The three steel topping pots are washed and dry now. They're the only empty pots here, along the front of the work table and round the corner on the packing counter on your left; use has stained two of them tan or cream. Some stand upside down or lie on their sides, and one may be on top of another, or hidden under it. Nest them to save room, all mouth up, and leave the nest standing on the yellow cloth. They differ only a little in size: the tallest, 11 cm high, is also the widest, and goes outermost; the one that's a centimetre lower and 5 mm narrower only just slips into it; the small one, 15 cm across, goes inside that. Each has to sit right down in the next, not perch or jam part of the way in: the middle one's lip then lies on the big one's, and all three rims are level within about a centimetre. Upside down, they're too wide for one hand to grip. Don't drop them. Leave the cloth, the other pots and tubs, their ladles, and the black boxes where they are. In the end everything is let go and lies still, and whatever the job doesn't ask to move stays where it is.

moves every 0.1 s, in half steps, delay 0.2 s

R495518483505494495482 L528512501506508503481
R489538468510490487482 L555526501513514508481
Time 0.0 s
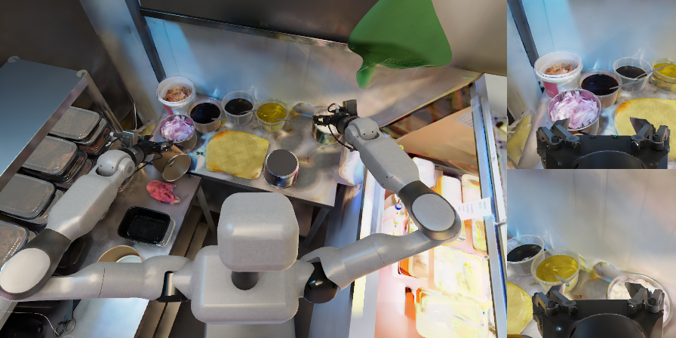C560 R569739455477561576596499529088e614675311 L410737423518558579597500478088e368677278

R483554455510488485487 L574538496513518508486
R483534467506490491500 L552528494507514505500e498502514
R485532469505490493481 L549526496507512505482e499500518
R485536465510488487481 L557530499513514508482
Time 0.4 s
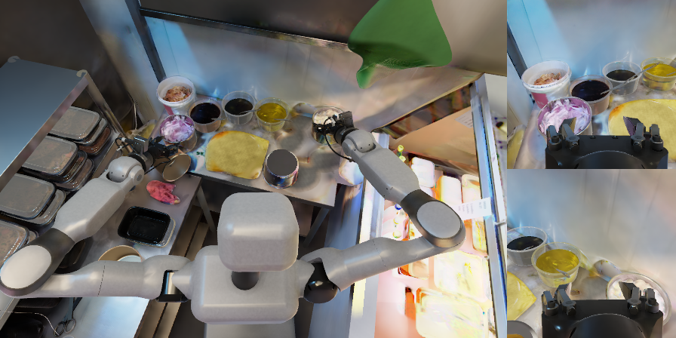C560 R568746449477557579593489535071e618679307 L420741424523552582595507470070e367679281

R483554455510488485487e516520476 L574538496513520508487
R485534469507492493500e508508485 L549528496505514505500
R485532469505490493482 L547526497507512505481
R487536466510488487482 L559526501513514506482
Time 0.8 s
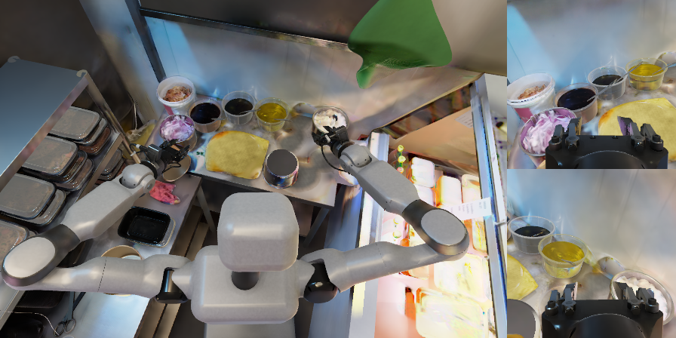C560 R565753443476554581589479540053e621683303 L430746424528547584591515461053e366679286

R483550455510488485487 L574540494511518508487
R487534468506492491500 L550528494507512505500
R485532469505492493481 L549528496507514505481
R487536468510488487482 L559528499513516508482
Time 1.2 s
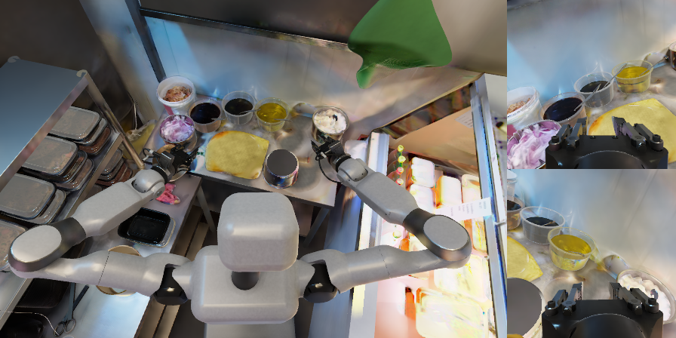C560 R564761436474551582584469545036e623686300 L441750424534541585586522454035e366680294

R483552455510486487487 L569540497513518510487
R489532470507492493500 L550530494505512505500
R487534469505492493481 L547528495507512505482
R485536465510490487482 L559526499513516508482
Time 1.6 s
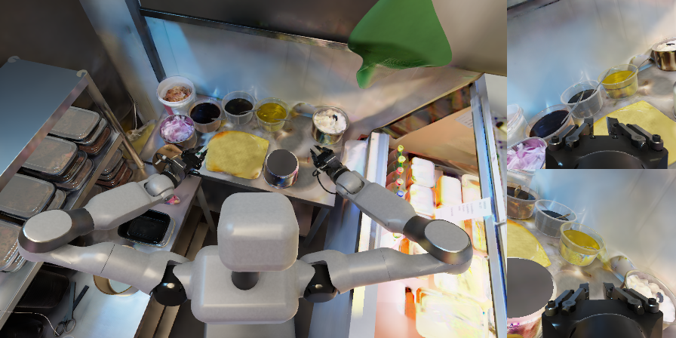C560 R561768430472547584577459549018e625689298 L452755424541536584580531448018e369679304

R483552455510488485490 L572540495513518510490
R487534469506492491500 L547528497507512505500
R489536468505492493500 L545528497507512505500
R487538466510488487500 L556528503513516508500
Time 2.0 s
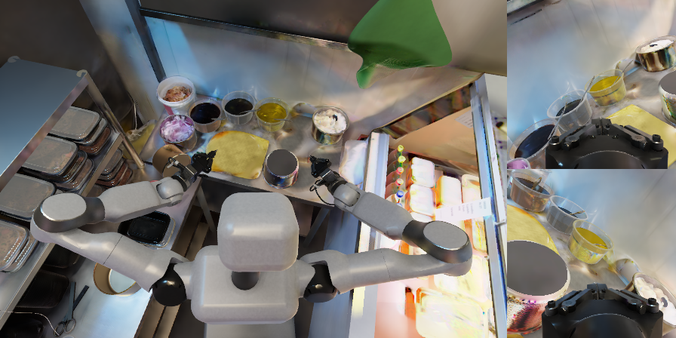C560 R559775424470543585569449551000e625690298 L463760424547531582573539444000e373678316

R485556453508488487500 L569538499513518510500
R491536470505492493500 L545526499507512505500
R496520485 L547524499507512505500
L556526503513514508500
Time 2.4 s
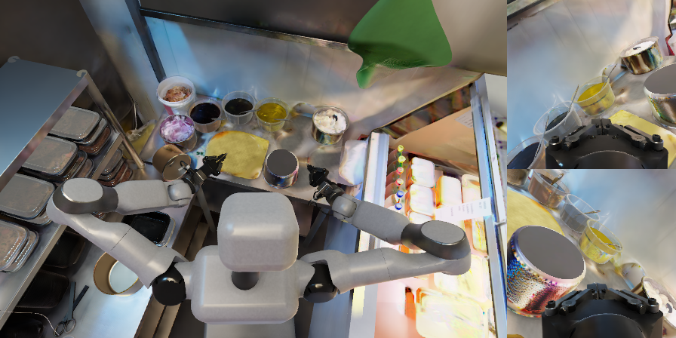C560 R557782418467540586561440552000e626692299 L474765424554527580564548440000e379679328

L569536499515518508500
L545526499507512505500
L545526499507512505500
L559526501513516508500
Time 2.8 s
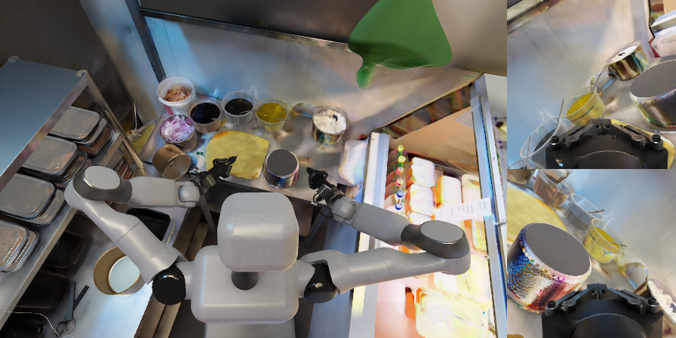C560 R557783417466540585560440552000e626692299 L484770424561523576556556439000e386682339

L565534498513518508500
L544524501509512506500
L536520502507508505500
L536516502507508505500
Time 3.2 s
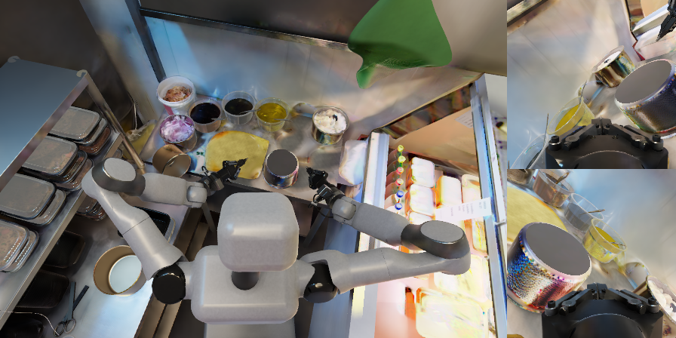C560 R557783417466540585560440552000e626692299 L495775424567520571547563438000e393686348

L535516500508510503500
L526512502508508503500
L522512502506504503500
L520508501504504503500
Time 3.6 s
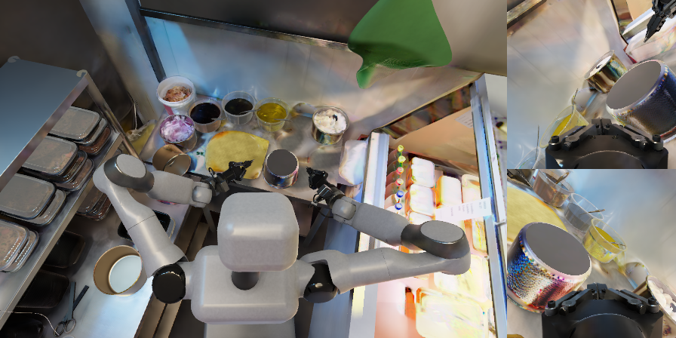C560 R557783417466540585560440552000e626692299 L501778424571519568541568439000e398688353

L516508499
L514506500504504503500
L516506499504504503500
L516506501504504503500
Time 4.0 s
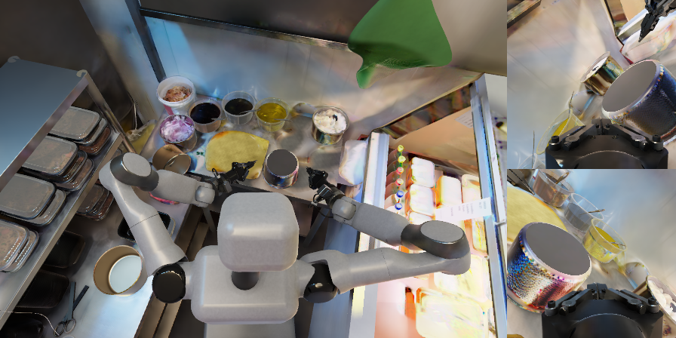C560 R557783417466540585560440552000e626692299 L505780424572518567538570440000e400690355

L510504502
L504502501
hold
hold
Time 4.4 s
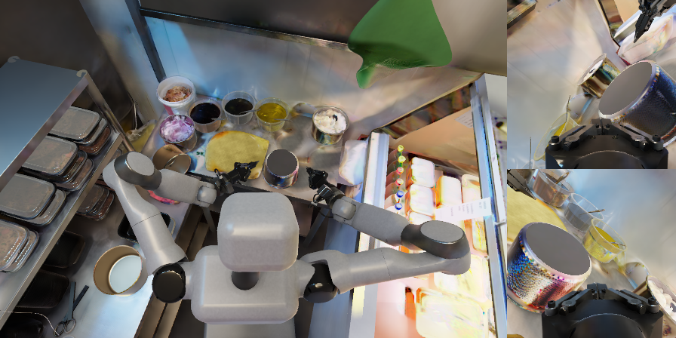C560 R557783417466540585560440552000e626693299 L507781424573518566536571440000e402691357

hold
R499528508 L503530507
R498558514 L506558513
R500544510 L502548511
R500538510 L503544509
R495546515 L504550513
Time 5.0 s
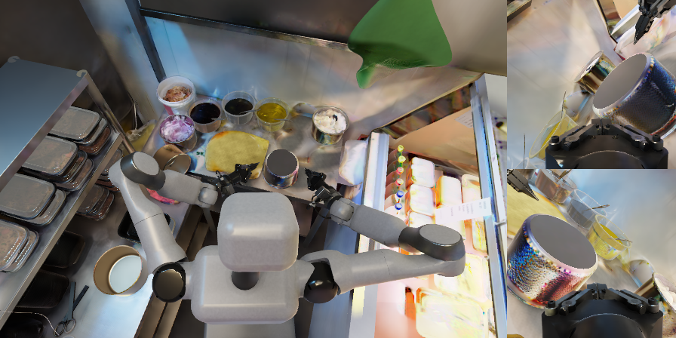C560 R556790418466540585560440552000e628702300 L507787425573518566536571440000e404696360

R498554514 L508554511
R491540517 L512540514
R483528516 L516526513
R486522512 L518518511
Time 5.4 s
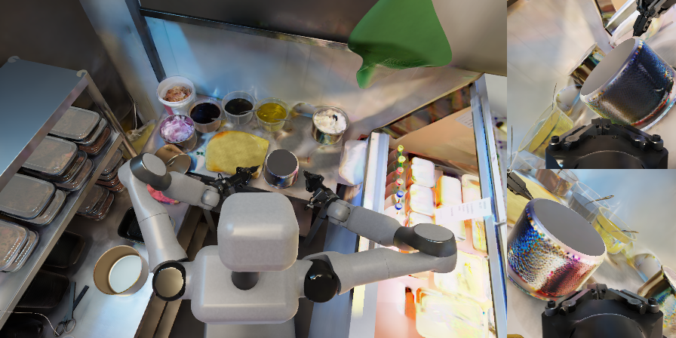C560 R556798421467540586561440552000e629709304 L508797427573518566536571440000e407703364

R485510508 L517508505
R483502505 L516502501
R481498503 L514500500
R482498501 L512500500
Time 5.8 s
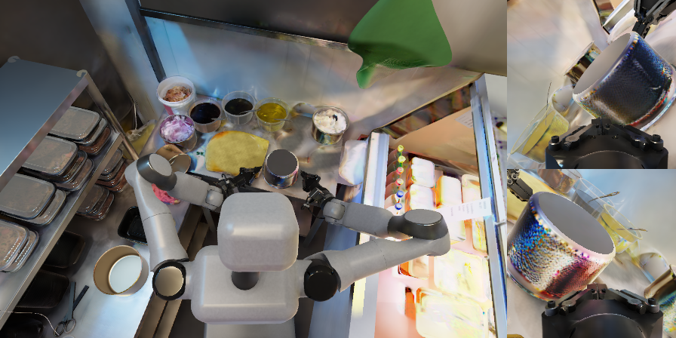C560 R553802423467540585561440552000e626707314 L512800428573518566536571440000e410707366

R486498502 L510500500e494510499
R486498502 L512500498e492512499
R484492499 L511496496
R484488497 L509490495
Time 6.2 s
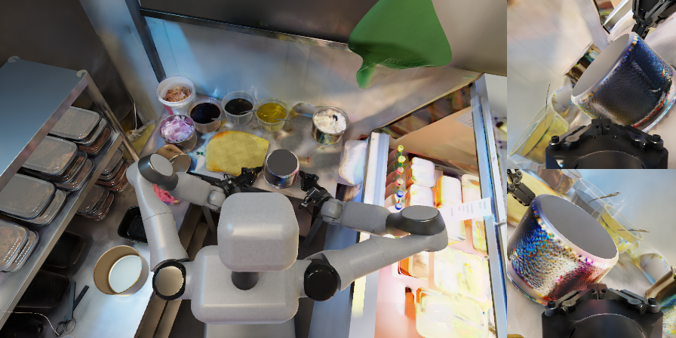C560 R552802423468540586561439551000e625706317 L513800429573518566536572441000e411707366

R484478497 L509480493
R484472497 L509472493
R484476497 L509478495
R485486495 L509488495
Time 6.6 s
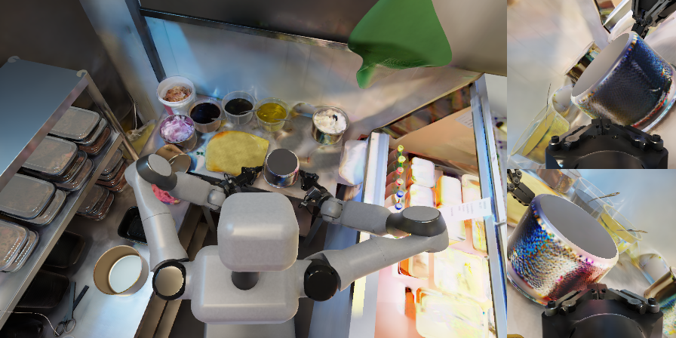C560 R552801424468541586561439551000e625706316 L513799429572519566536572441000e410707365

R485494495 L509494493
R484494497 L509494493
R484494497 L509494493
R484492497 L509494495
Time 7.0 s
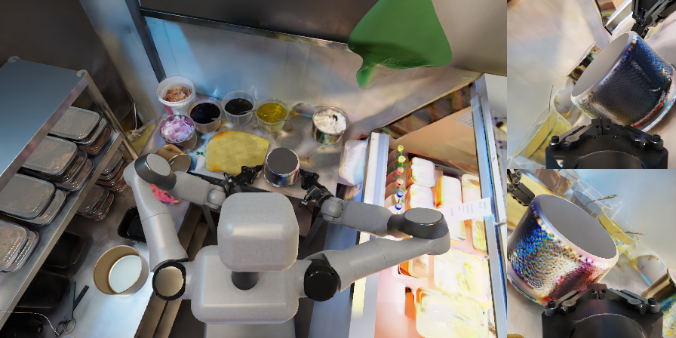C560 R552799424468541586561439551000e626706314 L513797429572518566536572441000e409705365

R484492497 L509494495
R484492497 L509494495
R484492497 L509496495
R484492497 L509496495
R484492497 L509496495
R484492497 L509496495
R484492497 L509496495
R484492497 L509496495
R484492497 L509496495
R484478497 L509482495
R484464497 L509468495
R482458497491496505500 L507462495490502498500
R483464495480494509500 L507468493478502500500
R484464497473494514500 L507468493471504501500
R486470498469494513500 L509470491467504501500
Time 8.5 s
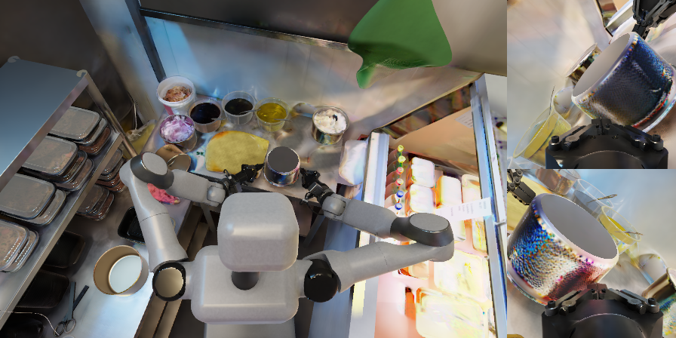C560 R552796423467546583561444555000e627705309 L513794429572523565536568436000e408700363

R488470498469494513500 L512472490465504500500
R488474496469496513500 L512474488467504501500
R488474496469496513500 L512474490467504501500
R486472496469496513500 L509476491467502501500
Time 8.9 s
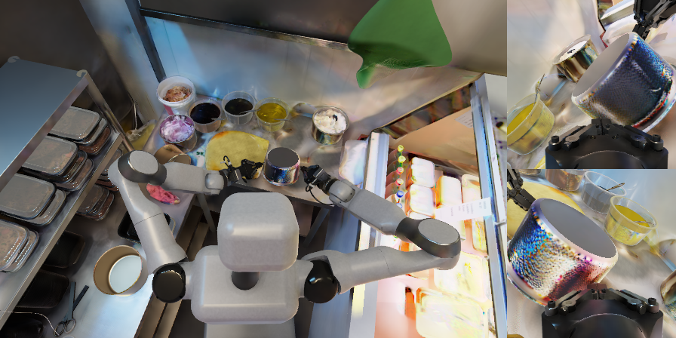C560 R551793421461561569565465568000e628703304 L513791427572541556534550420000e405690358

R488472496469496513500 L511474492467502501500
R489476494469496513500 L511474492465502500500
R489476494469498515500 L511472494468502499500
R487480494467498515500 L511474496468502499500
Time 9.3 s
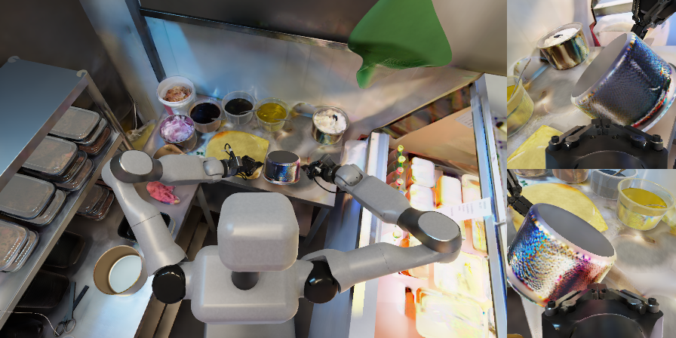C560 R551791418455572552566488574000e625696308 L513790424571556543532528410000e404685355

R487480494468498513500 L511476494468500499500
R489480494468498513500 L511476494468500499500
R489480494466500513500 L511478492466502499500
R491480494466500513500e453454555 L513478496466502499500
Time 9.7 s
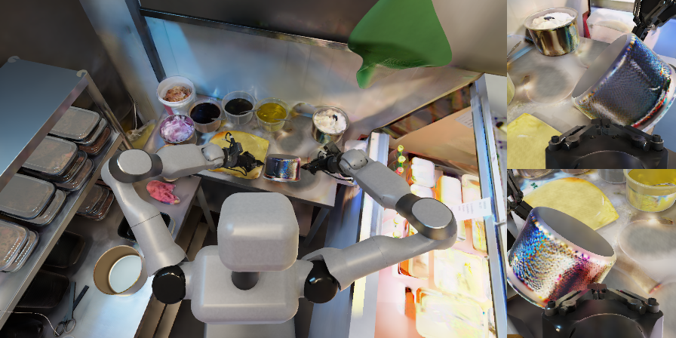C560 R550788416448579533566513574000e620689315 L513787421570566527532505406000e405683354

R488478496468500513500e448454558 L513480496466500499500
R491484492468502513500 L513482494466500499500
R492492497466502513500 L513490496466500499500
R492498501466502513500e437482575 L514496502466498499500
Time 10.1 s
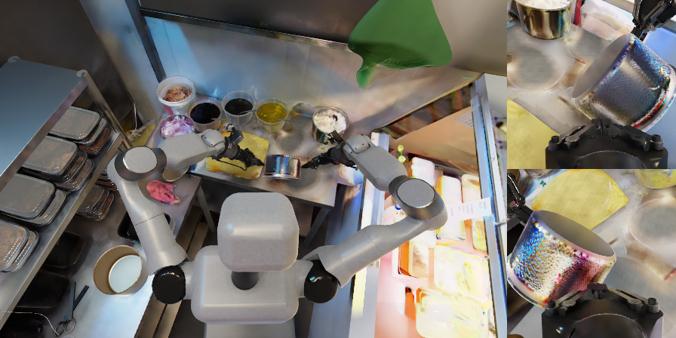C560 R550786413442580514565536567000e612682326 L513785419569572509532480407000e409683356

R490506515478502509500e439484567 L512510512478498498500
R493518519491500505500 L513518518490500496500
R491516521495500505500 L513518520494500497500
R488510524495500505500e461502542 L510516524
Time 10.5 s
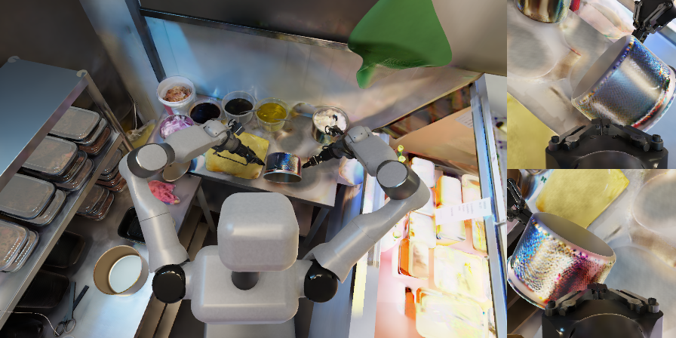C560 R551788414438578499564551557000e602680338 L514787419569572496533463413000e414687361

R487502530e452498545 L508512528496500499500
R490504527495498503500 L510510524494500497500
R490504527495500505500 L512510526494500497500
R487504530495500505500 L510512526
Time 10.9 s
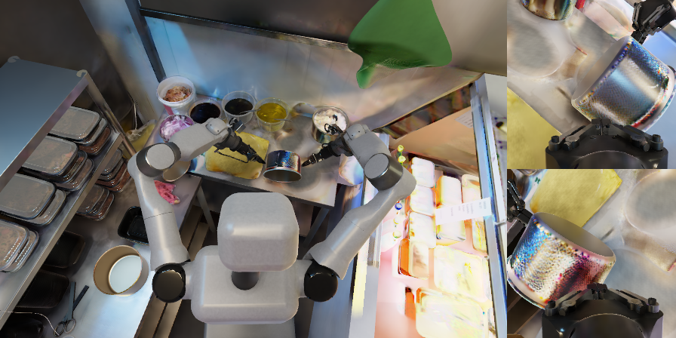C560 R551791419437578497564554555000e595682346 L514790424569572494533461414000e418692364

R491496519e472506526 L501506518
R497492508e478494513 L493500507
R506488499 L488494502
R514488500 L479492505
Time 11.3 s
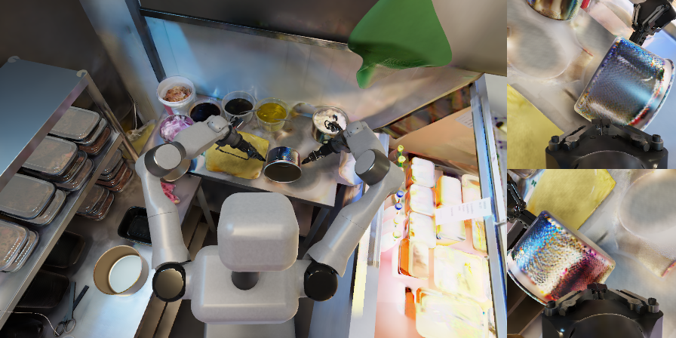C560 R552793422436577495563556553000e591685352 L515792428570571492533459415000e421696366

R520468501 L472472508
R522450500 L471454505
R512460504e491476491 L481466505
R504484503e490486498 L491488505
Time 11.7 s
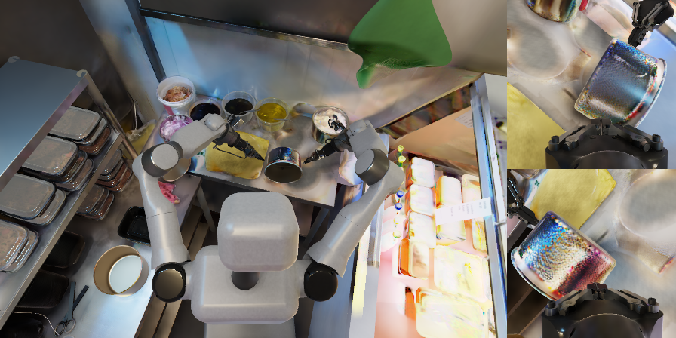C560 R555789422435576494562557553000e591684351 L512788428570571492532458415000e420695366

L496502499
R496496499 L496504501
R496496499 L496504501
R496496499 L496502501
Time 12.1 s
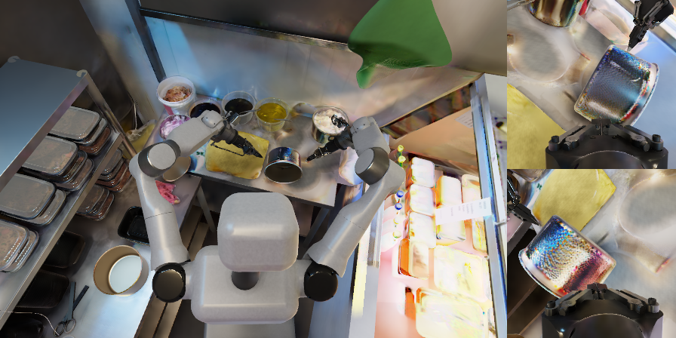C560 R556786422435576495563557553000e590682350 L511785429570571492532458415000e419693364

R496498499 L496502501
hold
hold
hold
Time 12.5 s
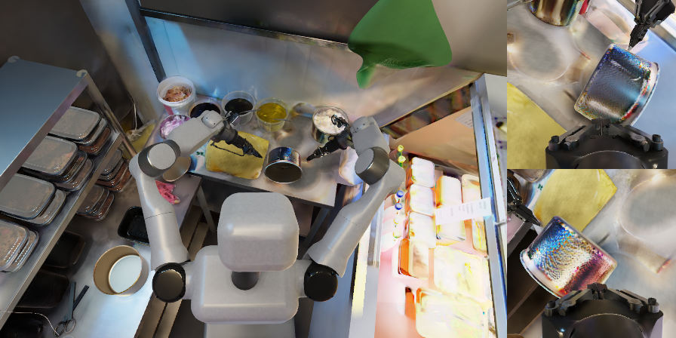C560 R556785422435576495563557553000e590681349 L510785429570571492532458415000e418692364

hold
R503460480504500499514 L485462479498500502514
R508420461507498497509 L473422457500500502509
R505436470513494496516 L462428447504502503515
R495478483517490495509 L459460441503502505509e468434450
R492500485519490493507 L455482438501502506507e477438452
R495498491513494496500e495476481 L468488460
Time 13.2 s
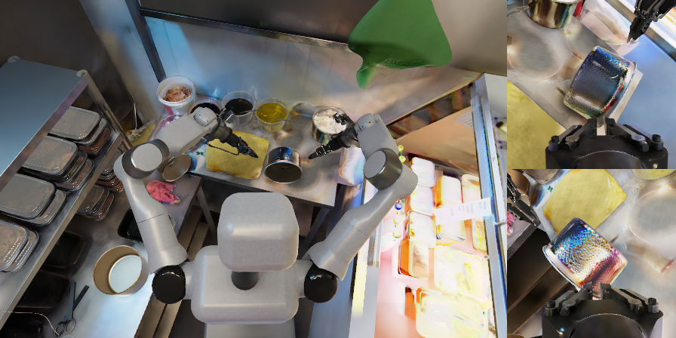C560 R557775418437578499562551559013e592672341 L504774421569572492533460415012e411683357

R495498491511494496510e492480485 L468490462501500504510
R495502493515492492509 L461490451501502504510
R491498492519490493507 L452486444503502505507e480450448
R495500493513494496500 L470490461e498458463
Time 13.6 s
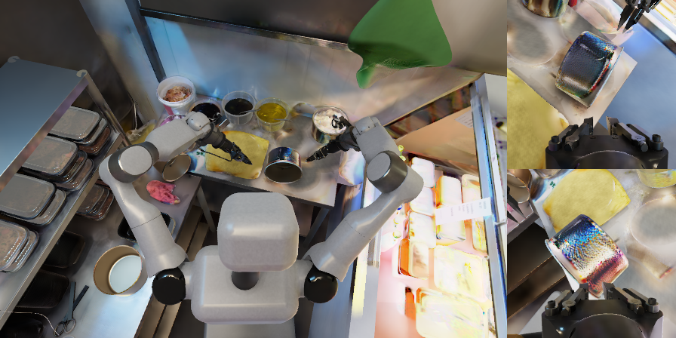C560 R556775416441580504561541568022e592668337 L496772412566575493534462414021e407674350

R495502493513494496510 L466492460501500506509
R495502495517492495509 L459490451501500506509
R491500492519490495507 L450486443503500507507
R495500493513494496500 L468490460e492470460
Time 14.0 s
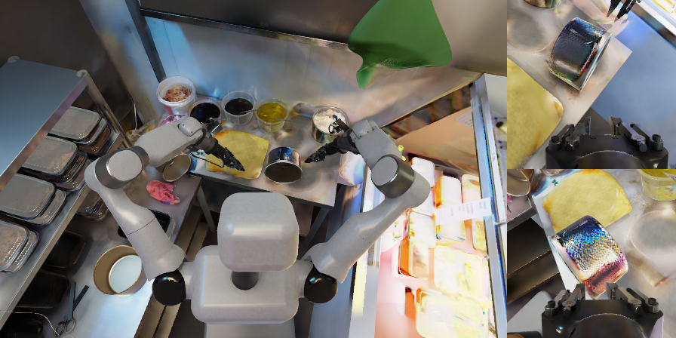C560 R554775416443582511558530576030e593664332 L488770404563577494535464414030e404667341

R495500493511494496510 L470490459501502504510e498468461
R495500495517492493509 L459490451501502506510
R493500493519490493507 L452486444503502507507
R493500491513494496500 L470492461
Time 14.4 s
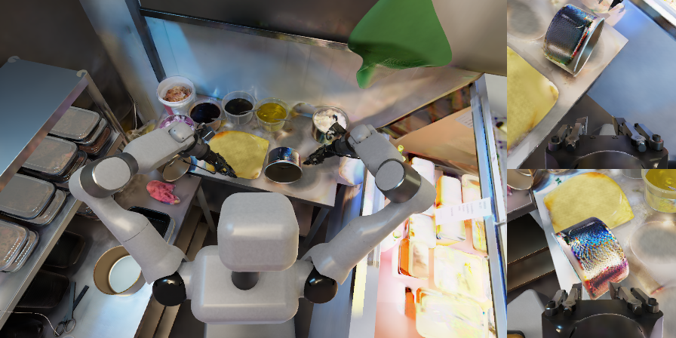C560 R553775415446582517555519582039e594662328 L480768395560580495536467413039e400661332

R495500493513494496500 L470490461501500504500
R495500495517492495500 L459490451501500504500e493474444
R493500493519490495500 L452486444503500505500e493470432
R493500493511494496500 L468492462
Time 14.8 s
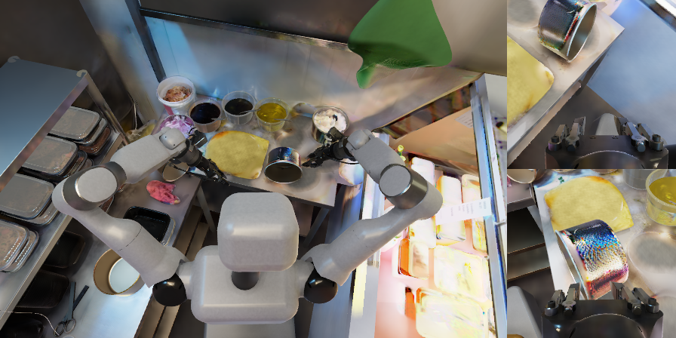C560 R552775414448582524550507586043e595660323 L472766387557582495537469412043e396658322

R493500493511494496500 L470490461501502504500
R494500497517492493500 L459490451501502506500
R493500493519490493500 L454486444503500507500
R493500493513494496500 L470490463
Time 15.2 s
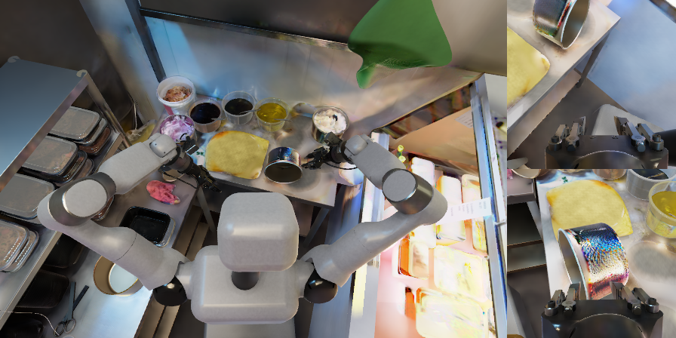C560 R551775414450581530545495589043e596659319 L464764378554584496537472411043e394654311

R493500493513494496500 L470490461502500502500e502486450
R495500495517492495500 L459490453501502504500e504484438
R491500492519490495500 L452490446503502507500
R495500493513494496500 L470492463
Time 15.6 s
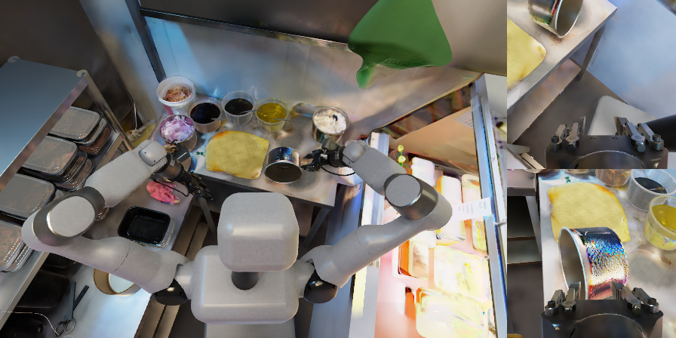C560 R550774413452579537540483590043e596658316 L456762369551586497538474411043e392652299

R493500493513494496500 L472494461502500502500
R492498497517492495500 L459498453503500505500
R491500492519490495500 L454496444503500507500
R495500495513494496500 L472496461e508496449
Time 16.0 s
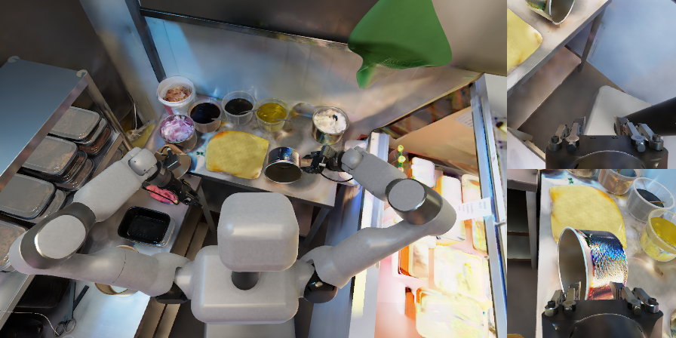C560 R549774413452577543534471589043e597657312 L448761361548588498538477410043e391652287

R493502493511494496500 L472500463504500503500
R493498495517492495500 L457506453503500505500
R491500492519490493500 L452506444503500507500
R493500495513494496500 L472502463
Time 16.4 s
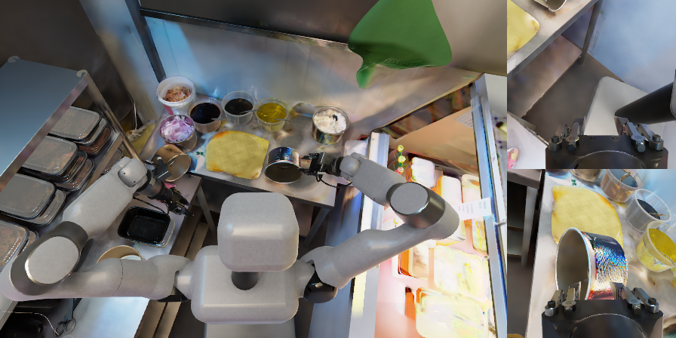C560 R548774412453573549527460587043e598657310 L440761352545589500539481410043e392652275

R493500495513494496500 L472504463502500502500
R495498495517492495500 L459510453501502504500
R491500491519490495500 L454512446503500507500
R493500495512494498500 L471508465
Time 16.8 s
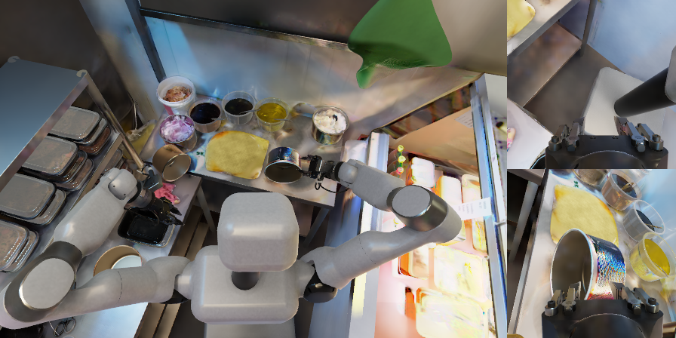C560 R547774412453569555520448583043e598657308 L432762343542591501539483409043e393653264

R493500495511494496500 L472510463502500502500
R492498497517492495500 L459512453501502504500
R491500492519490495500 L454514446503500507500
R493502493513494496500 L471508465
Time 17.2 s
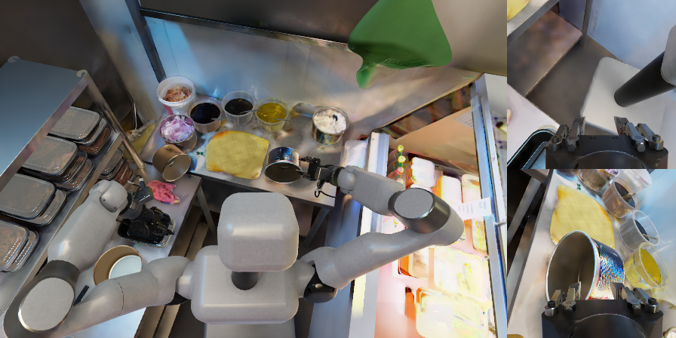C560 R546773412452565559514439578043e600657307 L424765335538592502539486409043e396655255

R493498495513494496500 L474508463502500502500
R493498495517492495500 L461512453503500505500
R493500495519492495500 L454514446503498505500e545500457
R495500495513494496500 L472510463e536494479
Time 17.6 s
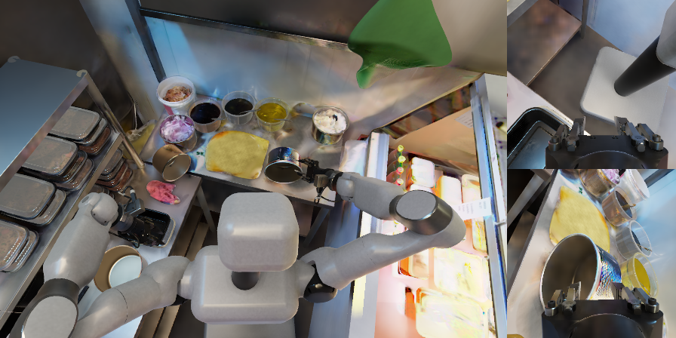C560 R544773411451559564507429571043e601658306 L416767326535594503538489408043e401656246

R495502495511494496500 L472510463501500504500
R495500495517492495500 L461512455503502507500
R491502492519490495500 L456514448503500507500
R495504493511494496500 L471510465
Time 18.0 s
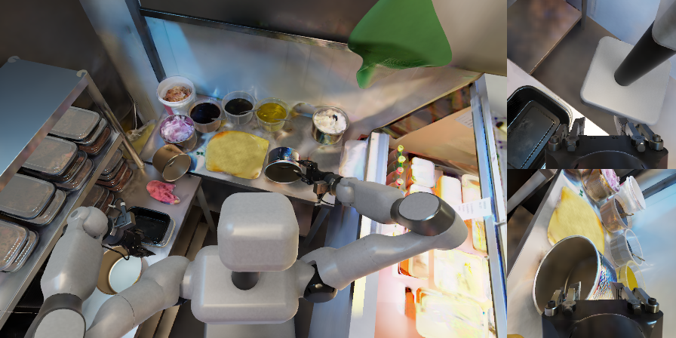C560 R543772411449554568500422562043e603660306 L408769318531595505538492408043e408656240

R495502495511494496500 L471510465502498502500e530494491
R493498495517492495500 L461512455503500505500e534496487
R493502493519492495500 L450512445503498507500
R495502495513494496500 L469508467
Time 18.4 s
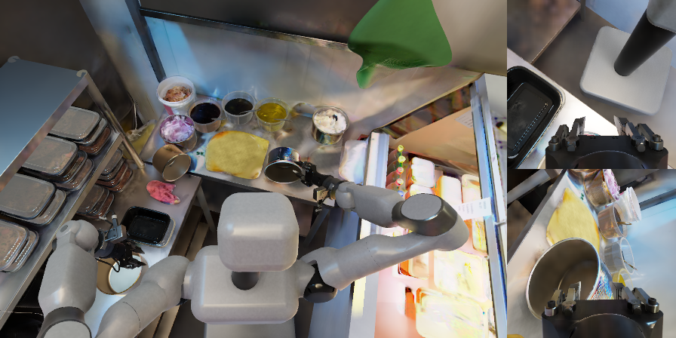C560 R542771410447548570493415552043e606663306 L401772309528596506538495408043e413657235

R495502495511494496500 L469508469502498502500
R493500495517492495500 L458512457503500505500
R493502493519492495500 L451512450503500507500
R495504495511494498500 L469508469e518502491
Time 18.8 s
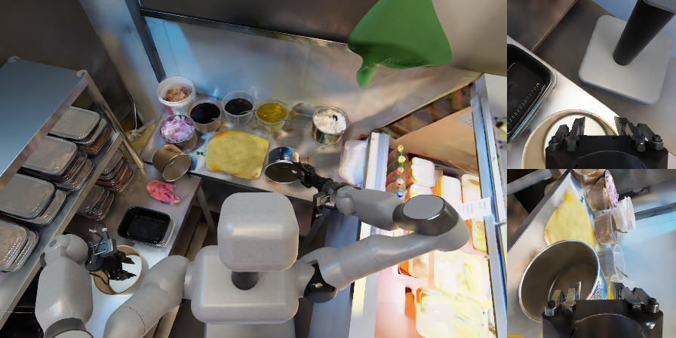C560 R540771409445542573487410542043e608665307 L393774300525597507538497407043e418659231

R496502497509496497500 L474506473504498503500e515498496
R496498497513494496500 L473508469
R496500497511494498500 L472508471502498502500
R498502498509496497500 L477506478504500503500
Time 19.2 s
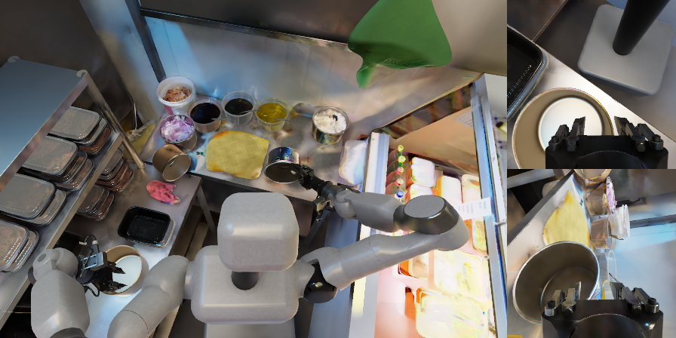C560 R539771409443536574482407532043e610668308 L386776293522597508538499407043e420660228

R502502500507498497500 L482504483
R500502500504498499500 L486502488502500502500
R500502500504498499500 L487502490
R500500500506498499500 L489502490
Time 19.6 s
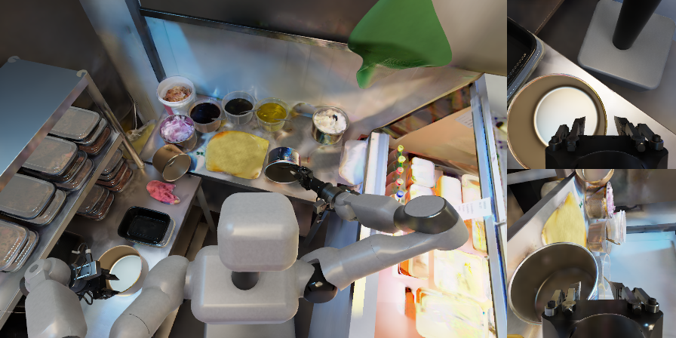C560 R538770408441533574480406526043e611670309 L381777288521597509538501407043e421662226

L491502492502498502500
R496500497515494496500 L496500497
R493498495526488490500
R496502497517492495500
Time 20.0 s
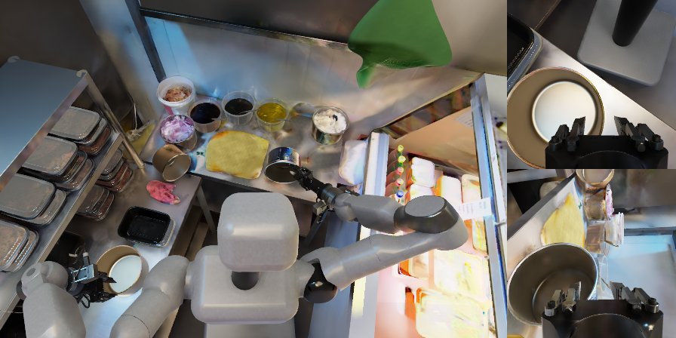C560 R538770408440530574478405521043e612671309 L379778286519598509538501408043e422663225

Le499508492
Le499508492
hold
hold
